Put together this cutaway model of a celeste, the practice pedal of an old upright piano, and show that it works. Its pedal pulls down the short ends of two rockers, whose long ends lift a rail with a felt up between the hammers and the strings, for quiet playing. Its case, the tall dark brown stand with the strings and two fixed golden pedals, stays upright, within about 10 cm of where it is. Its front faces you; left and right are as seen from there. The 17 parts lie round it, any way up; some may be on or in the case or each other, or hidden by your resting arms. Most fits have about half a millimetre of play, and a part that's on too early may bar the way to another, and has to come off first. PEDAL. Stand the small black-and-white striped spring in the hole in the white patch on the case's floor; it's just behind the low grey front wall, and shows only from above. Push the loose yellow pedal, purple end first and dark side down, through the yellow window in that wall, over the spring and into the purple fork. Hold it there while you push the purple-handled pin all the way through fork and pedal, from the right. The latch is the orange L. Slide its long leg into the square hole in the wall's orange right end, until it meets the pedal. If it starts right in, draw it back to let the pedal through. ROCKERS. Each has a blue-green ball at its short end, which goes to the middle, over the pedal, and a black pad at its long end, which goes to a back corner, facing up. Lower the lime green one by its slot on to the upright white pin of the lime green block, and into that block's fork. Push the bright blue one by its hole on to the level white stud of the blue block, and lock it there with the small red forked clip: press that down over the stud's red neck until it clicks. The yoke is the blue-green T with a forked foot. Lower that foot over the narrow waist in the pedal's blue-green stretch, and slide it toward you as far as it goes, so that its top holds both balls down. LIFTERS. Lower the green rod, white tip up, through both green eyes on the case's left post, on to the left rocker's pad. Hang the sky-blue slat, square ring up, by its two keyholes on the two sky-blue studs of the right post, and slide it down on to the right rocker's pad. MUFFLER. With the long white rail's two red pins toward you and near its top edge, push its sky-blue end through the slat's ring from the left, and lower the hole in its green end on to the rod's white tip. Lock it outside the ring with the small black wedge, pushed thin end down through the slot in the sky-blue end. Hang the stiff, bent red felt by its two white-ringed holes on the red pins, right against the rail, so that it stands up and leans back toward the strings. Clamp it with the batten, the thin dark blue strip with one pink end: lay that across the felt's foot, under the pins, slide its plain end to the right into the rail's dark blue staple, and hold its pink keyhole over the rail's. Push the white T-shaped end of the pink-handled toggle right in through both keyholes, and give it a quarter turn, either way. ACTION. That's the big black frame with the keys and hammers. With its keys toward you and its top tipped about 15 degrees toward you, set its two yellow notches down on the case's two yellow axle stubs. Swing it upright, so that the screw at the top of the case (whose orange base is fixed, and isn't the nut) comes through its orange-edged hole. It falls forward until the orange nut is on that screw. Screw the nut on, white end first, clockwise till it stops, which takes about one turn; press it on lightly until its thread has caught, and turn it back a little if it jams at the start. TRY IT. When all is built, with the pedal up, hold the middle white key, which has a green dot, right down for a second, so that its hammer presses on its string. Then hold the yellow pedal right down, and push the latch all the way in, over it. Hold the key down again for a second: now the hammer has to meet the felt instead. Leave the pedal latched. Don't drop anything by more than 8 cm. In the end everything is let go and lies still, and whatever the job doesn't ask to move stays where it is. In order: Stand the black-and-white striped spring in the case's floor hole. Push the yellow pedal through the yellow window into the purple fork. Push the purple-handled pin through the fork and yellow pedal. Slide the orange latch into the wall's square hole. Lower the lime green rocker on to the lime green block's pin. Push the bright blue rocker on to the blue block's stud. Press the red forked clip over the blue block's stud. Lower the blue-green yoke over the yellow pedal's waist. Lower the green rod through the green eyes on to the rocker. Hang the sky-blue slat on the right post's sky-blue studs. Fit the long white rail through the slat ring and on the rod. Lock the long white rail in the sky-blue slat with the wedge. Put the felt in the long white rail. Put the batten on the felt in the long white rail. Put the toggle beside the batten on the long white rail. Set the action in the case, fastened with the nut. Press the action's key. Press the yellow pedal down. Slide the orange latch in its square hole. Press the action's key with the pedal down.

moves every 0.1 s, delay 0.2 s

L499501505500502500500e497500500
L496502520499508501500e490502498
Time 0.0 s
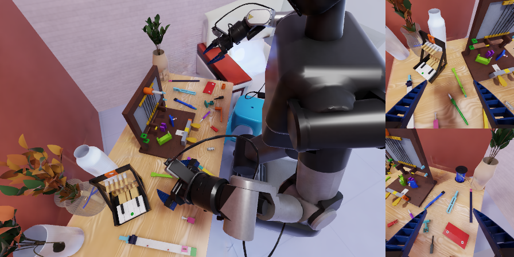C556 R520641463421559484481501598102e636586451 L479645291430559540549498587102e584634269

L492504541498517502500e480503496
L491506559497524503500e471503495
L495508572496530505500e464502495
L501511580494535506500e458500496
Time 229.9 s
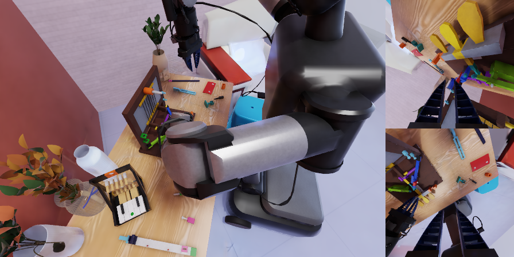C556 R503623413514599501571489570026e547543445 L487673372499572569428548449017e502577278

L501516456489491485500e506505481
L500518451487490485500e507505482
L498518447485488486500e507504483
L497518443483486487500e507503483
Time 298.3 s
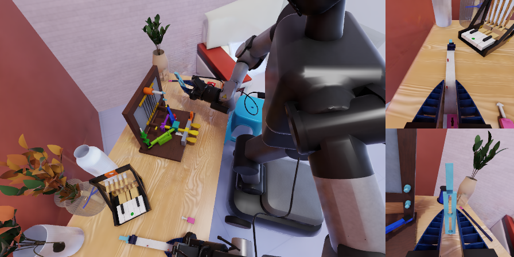C556 R485661431420513559553469579025e573622438 L476695238414550513515501599024e576608234

R500499498
R500499498
R500500498
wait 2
R496499497499499501490e499500500
R488498491497495505490e496499499
R477497484495491510490e492497499
R469496478493487512490e488496499
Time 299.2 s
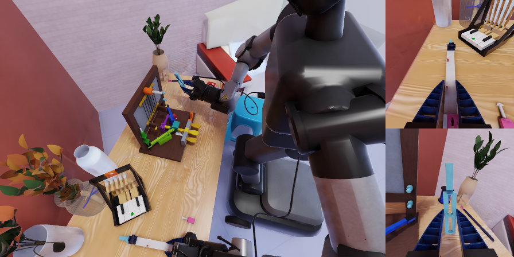C556 R484661429419513557552472581025e573622438 L476695238414550513515501599024e576608234

R466497473492484512490e487495499
R468498472492484510490e487494500
R473500474493485507490e488495499
R479500478494487505490e490495500
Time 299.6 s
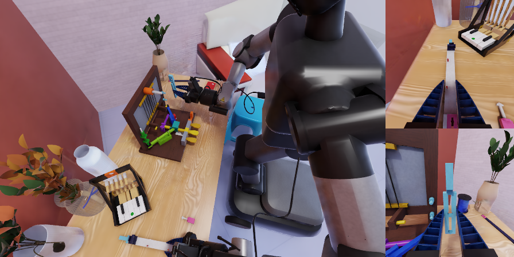C556 R473660420408504539538490592025e569620438 L476695238414550513515501599024e576608234

R488500487496492503490e494497500
R494499496499497501490e497498500
R498499500
hold
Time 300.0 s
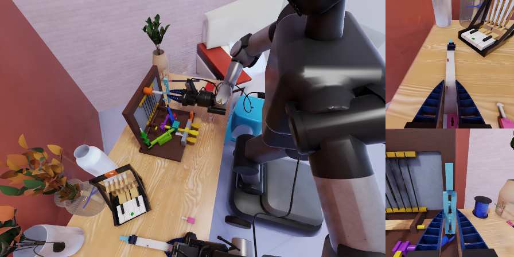C556 R466660412403501525525500597025e566619438 L476695238414550513515501599024e576608234

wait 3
R496500500
R495500500
R495499501
R495499501
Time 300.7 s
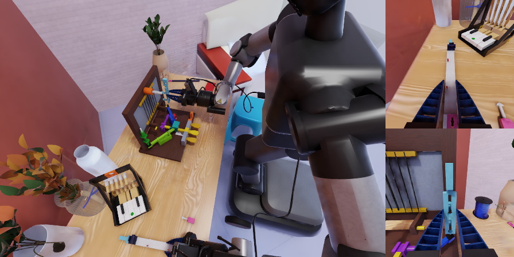C556 R465660412403501524524500597025e565619438 L476695238414550513515501599024e576608234

R495499501
R495499501
R495499501
R495499501
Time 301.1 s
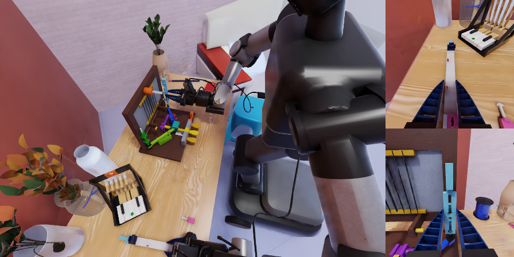C556 R464660413403501524524499597025e565618437 L476695238414550513515501599024e576608234

R496499501
R495500501
R494500501
R494500501
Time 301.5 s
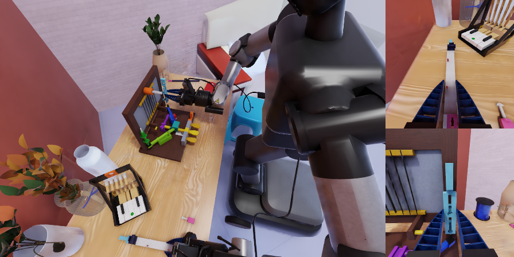C556 R463660413403501524524500597025e564618437 L476695238414550513515501599024e576608234

R495500501
R496500501
R496500501
R497500501
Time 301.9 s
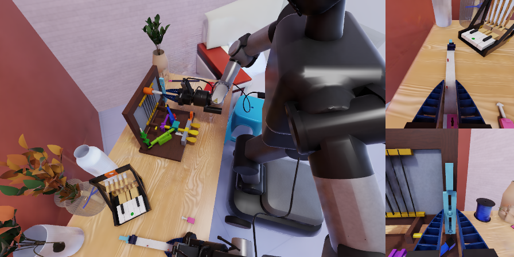C556 R461660413403501524524499597025e563618437 L476695238414550513515501599024e576608234

hold
hold
hold
R499501500500500501506
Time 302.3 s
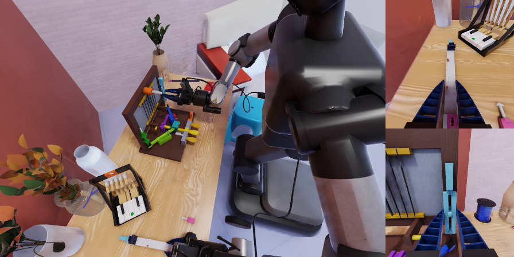C556 R460660413403501524524499597025e563618436 L476695238414550513515501599024e576608234

R499502500
R500503500
R500504500
R500504500
R501505500
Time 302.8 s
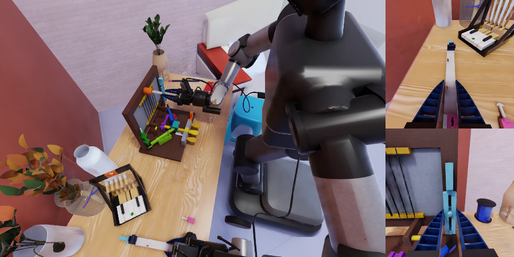C556 R460661414403500524524500597025e563618436 L476695238414550513515501599024e576608234

R501505500
R501506500
R501508500
R501509500
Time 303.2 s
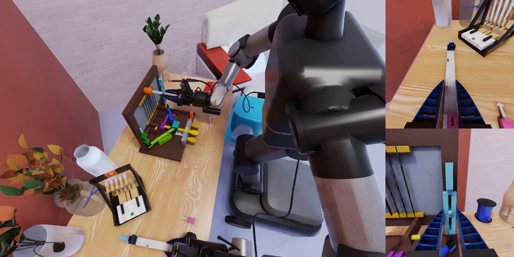C556 R460661413403499524524500597026e563619435 L476695238414550513515501599024e576608234

R501506500
R501503500
R501502500
R501502500
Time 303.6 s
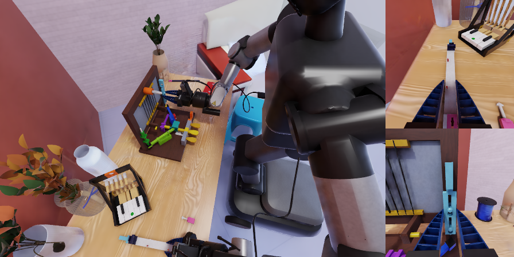C556 R459663414403500524524500597026e563619434 L476695238414550513515501599024e576608234

R501502500
R501502500
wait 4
R501503500
R501505500
R501505500
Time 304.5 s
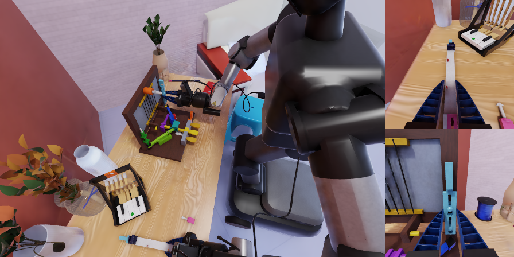C556 R460664414403500524524500597026e563620434 L476695238414550513515501599024e576608234

R501506499
R501507499
R501507500
R501505500
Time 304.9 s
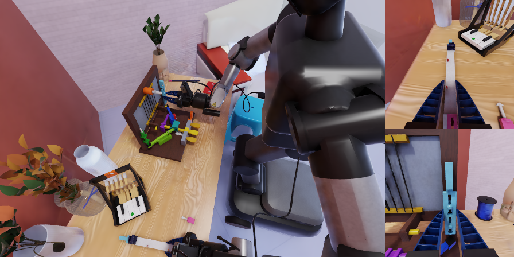C556 R460665414403499524524500597026e563620433 L476695238414550513515501599024e576608234

R501505499
R501506499
R501506500
R501504500
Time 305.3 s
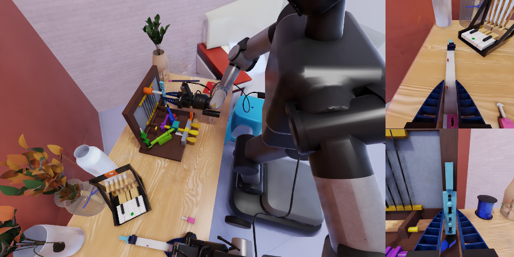C556 R460667414403499524524500597026e563621432 L476695238414550513515501599024e576608234

R501505499500499500500
R501506499
R501507500
R501505500
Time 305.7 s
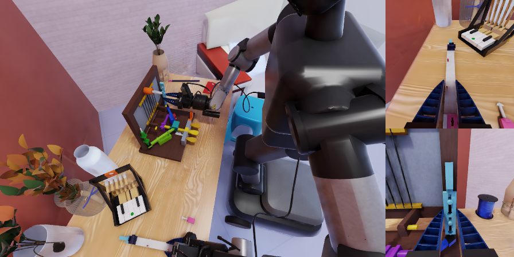C556 R460668414403499524524500597026e563621431 L476695238414550513515501599024e576608234

R501503499
R501502499
R501502499
R501502499
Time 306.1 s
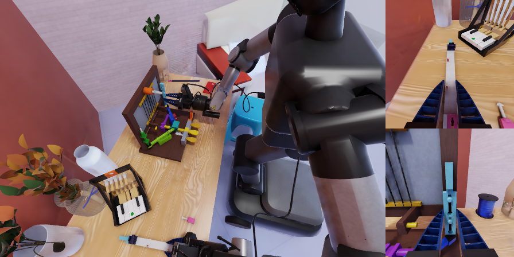C556 R460669414403499523523500597026e563622430 L476695238414550513515501599024e576608234

R501502500
R501502500
R501502500
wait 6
R500501500500500500490
R500500500
R500499500500500500514
R500499500500500500508
R499499501500500500505
R498497501
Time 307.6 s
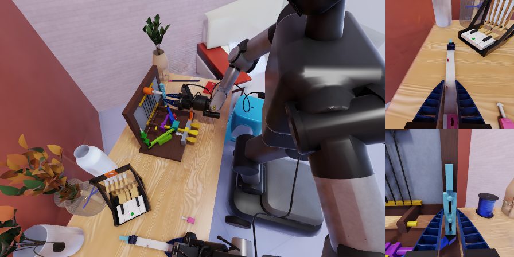C556 R460670413403499523523500597031e563622430 L476695238414550513515501599024e576608234

R498496502
R498497501
R498497501
R498498501
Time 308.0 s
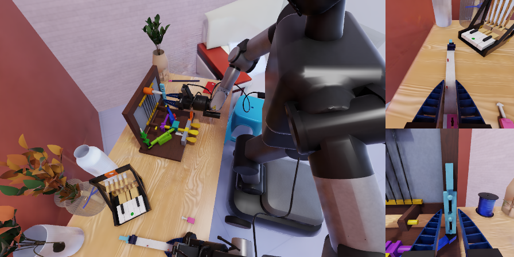C556 R460670413403500523523500597034e563622430 L476695238414550513515501599024e576608234

R499498500
hold
hold
hold
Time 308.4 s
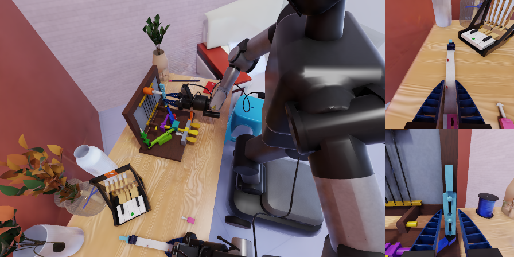C556 R460669414403499523523500597034e563622431 L476695238414550513515501599024e576608234

R511501497e505502502
R532501492e516504508
R540504491e520505509
R524505494e512503505
R507503498
R502501500
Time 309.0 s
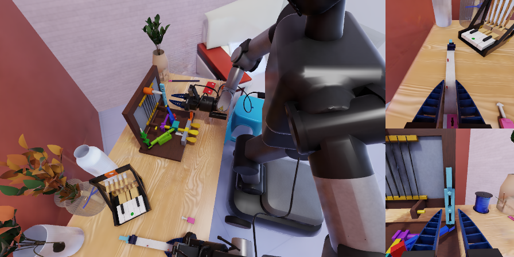C556 R469669411403499524524500597034e567623433 L476695238414550513515501599024e576608234

R502501500
R502501500
R501502500
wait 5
L496505501500500500517
L492509502500500500517
L490510503500500500510
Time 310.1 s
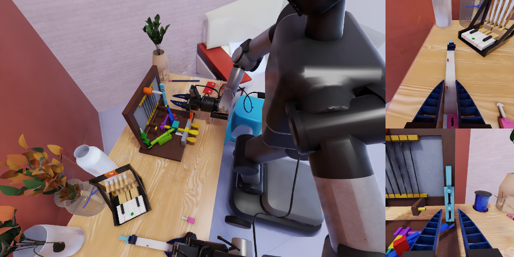C556 R471669411403499523523500597034e568623433 L476695238414550513515501599024e576608234

L490510503
L491509503
L495506503
L495504503
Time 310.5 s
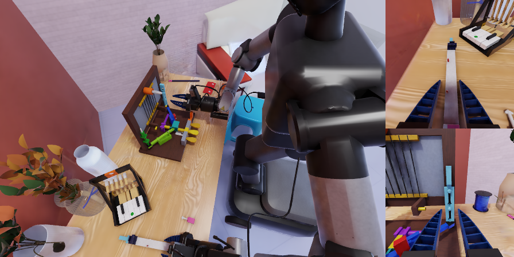C556 R471669411403499523523500597034e568623433 L472699238415550512515501599040e572611236

L493505502
L492505503
L493505503
L495503503
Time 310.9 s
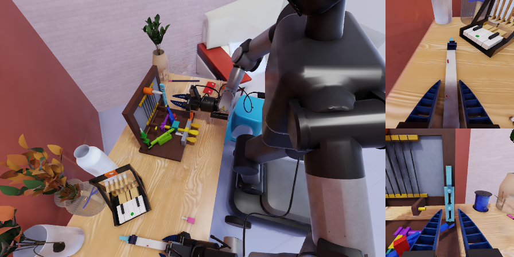C556 R471669411403499523523500597034e568623433 L470701239415550512515501599040e569612237

L498501502501499500460
L500501502501499500460
L500501501500500500474
L500501501500500500474
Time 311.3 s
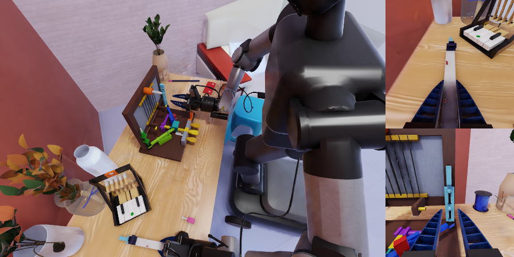C556 R471669411403499523523500597034e568623433 L468702239414550512515501599026e568613238

L500501501500500500474
hold
L500495501
L500489501
L500484499
L499482497
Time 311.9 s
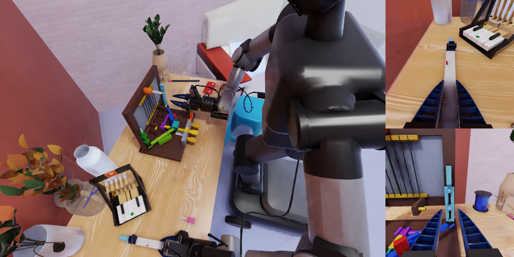C556 R471669411403499523523500597034e568623433 L469701240415551512515501599026e568613238

L499488498
L499494498
L500498499
L499498499
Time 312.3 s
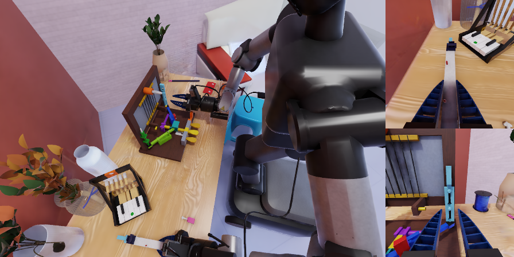C556 R471669411403499523523500597034e568623433 L469696240415550512515500599026e571611236

L499498499
L499498499
hold
hold
hold
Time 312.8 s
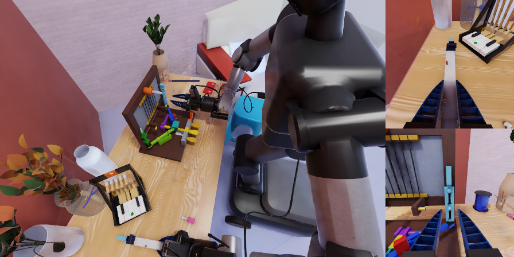C556 R471669411403499523523500597034e568623433 L468696240414550512515501599026e572610235

hold
L503497501e504498499
L509489505501501500490e514494497
L516478508e526488495
L519468508500502501490e534483495
L520462508499503502490e535480496
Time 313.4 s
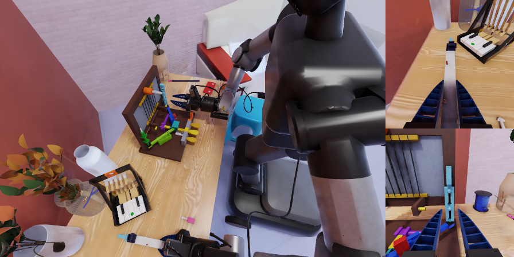C556 R471669411403499523523500597034e568623433 L470694241415550513515500599026e574609235

L517464505497503502490e531481497
L511476502497502501490e520487499
L505490500e509495500
L502499500
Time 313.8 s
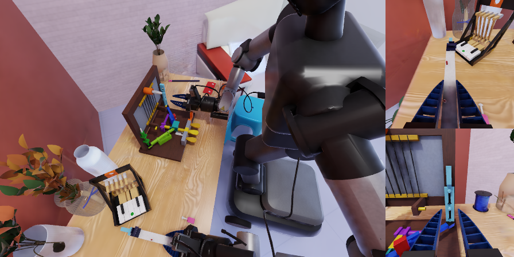C556 R471669411403499523523500597034e568623433 L477679244414549516520503598026e587601233

hold
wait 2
L505501507499503501490e503500501
L517500523494510505490e510497502
L534498543488519509490e518494504
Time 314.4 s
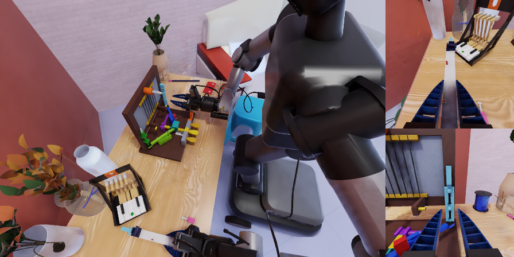C556 R471669411403499523523500597034e568623433 L478677244414549516521505598026e590600233

L548495556488523512490e523492506
L552490560489523515490e523490506
L548488552492518513490e520491506
L533490535496511508490e514493504
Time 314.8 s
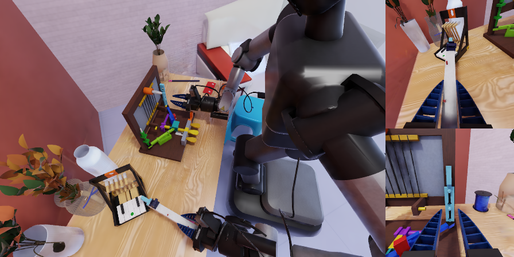C556 R471669411403499523523500597034e568623433 L492674262414538533544526586026e596598234

L514496514499504503490e506497502
L503499503
hold
hold
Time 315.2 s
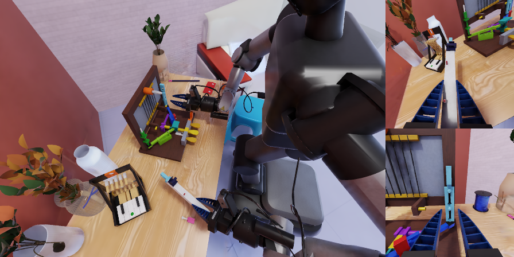C556 R471669411403499523523500597034e568623433 L502671274415532543552536577026e600596236

hold
L499500502500501501490e500502501
L495501507499502502490e497506501
L489503512499503504490e491512501
L484504519499505505490e485518501
L479504526498508507490e480522502
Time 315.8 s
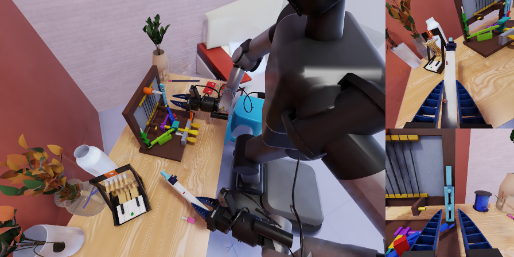C556 R471669411403499523523500597034e568623433 L501671276416530544553538576026e599598236

L474504533497510509490e474526503
L470503539497511510490e469528505
L468500546496512511490e464528506
L466497551495514513490e458527509
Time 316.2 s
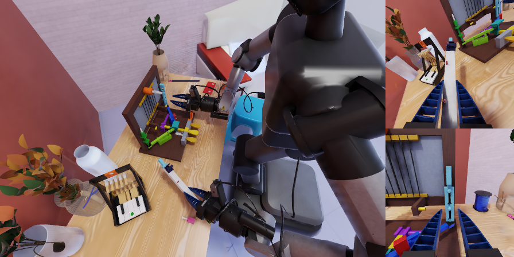C556 R471669411403499523523500597034e568623433 L493673287418523553557546568026e591606237

L465495555494516515490e453526511
L464491558493516517490e449523514
L465488561493517517490e447519517
L467485562492517518490e445514519
